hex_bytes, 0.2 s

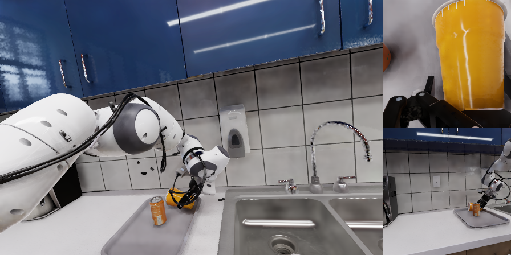R -101 445 847, -60 73 32, 48 1 87, 87. Camera 469, -2 11 99, 99 14 0

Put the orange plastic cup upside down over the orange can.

7FF7F87F8800800800000
